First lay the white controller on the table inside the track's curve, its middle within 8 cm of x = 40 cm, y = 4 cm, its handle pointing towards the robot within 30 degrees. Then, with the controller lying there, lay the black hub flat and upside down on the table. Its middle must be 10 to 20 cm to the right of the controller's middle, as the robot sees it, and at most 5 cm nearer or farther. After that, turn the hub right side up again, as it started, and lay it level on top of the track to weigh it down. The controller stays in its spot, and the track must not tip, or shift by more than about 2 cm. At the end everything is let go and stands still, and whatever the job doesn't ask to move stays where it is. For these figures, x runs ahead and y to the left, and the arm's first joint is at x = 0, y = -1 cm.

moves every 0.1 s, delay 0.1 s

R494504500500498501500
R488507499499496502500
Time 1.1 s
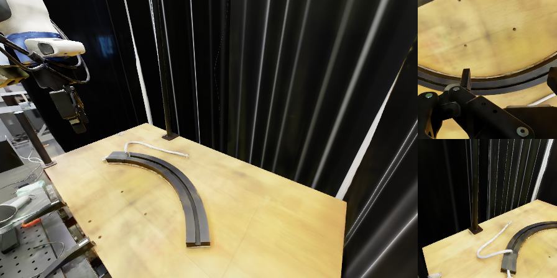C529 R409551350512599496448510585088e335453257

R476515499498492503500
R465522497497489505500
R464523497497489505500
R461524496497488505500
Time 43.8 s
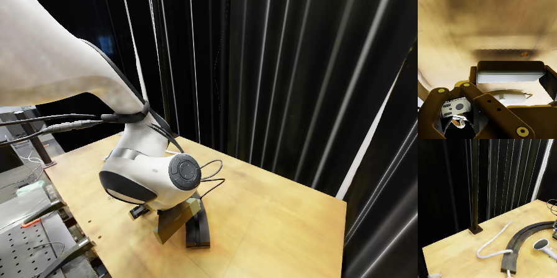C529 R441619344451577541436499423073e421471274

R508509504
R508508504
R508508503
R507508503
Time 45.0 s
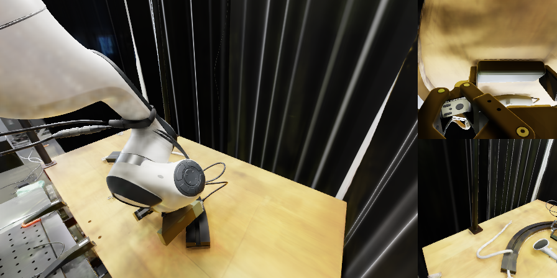C529 R444621345451576543434500425073e423474274

R500499497
R500499497
R500499498
R499498498
R499499499
R499499499
R498499499
R498499500
R498499499500500500515
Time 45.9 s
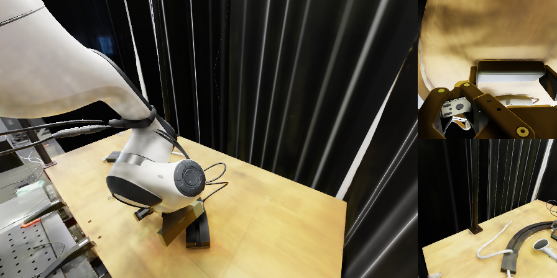C529 R444621345451576542434500425073e423474274

R498499499500500500515
R498499499500500500515
R498499499500500500509
hold
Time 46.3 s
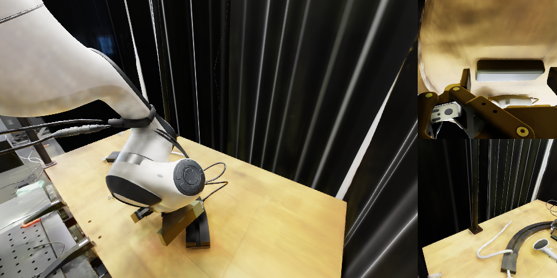C529 R444621345451577542434500424088e423474275

hold
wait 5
R503497499499500499500
R505493497
R508485494496500496500
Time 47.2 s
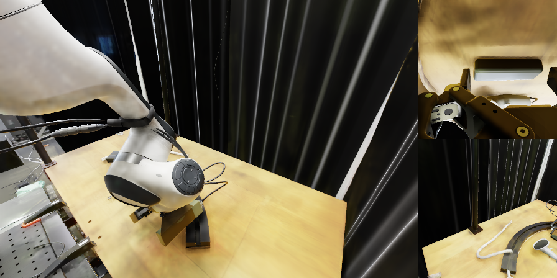C529 R444621344452577542434500424088e422472275

R511478490493500493500
R508477491487499490500
R504479493483499488500
R499484497478498486500
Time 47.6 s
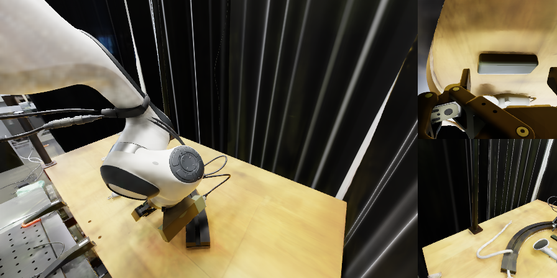C529 R448615342458583537435501424088e416467278

R496489499475498485500
R495492498474498484500
R496493498475499484500
R498492497475500484500
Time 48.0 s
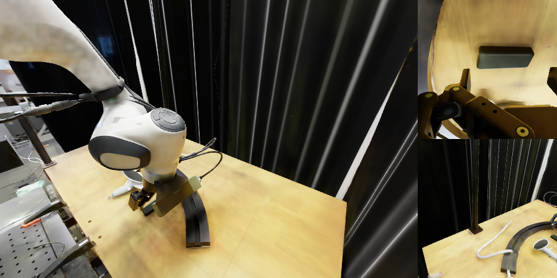C529 R446613343471594515438493422088e407460288

R499492497476501484500
R500493498476502483500
R500494499477502483500
R500496500479502481500
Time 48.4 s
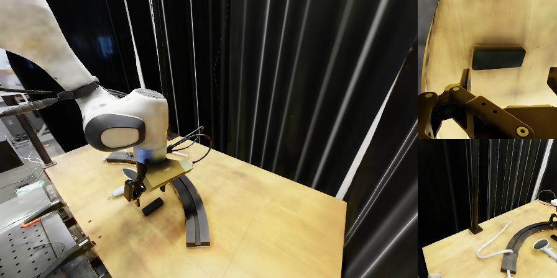C529 R445611343486599492437485424088e399457297

R500498500481503480500
R500501499483503478500
R500502499484502477500
R500503498485502476500
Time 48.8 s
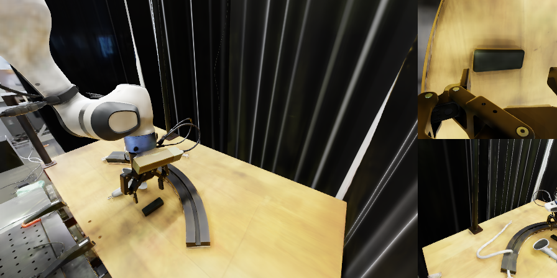C529 R444611345507597476435486426088e394456303

R501503499485501476500
R502504499485501475500
R504505500485500475500
R506506502485500474500
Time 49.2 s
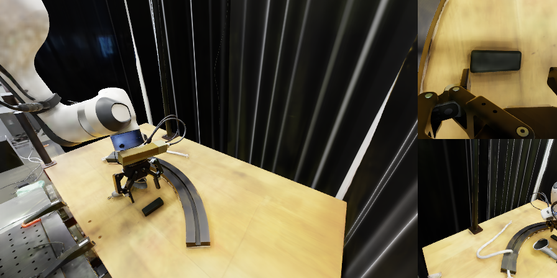C529 R441611344528589463433491426088e390457310

R508507504485499474500
R511509506486498475500
R513510507487498476500
R518515504490499480500
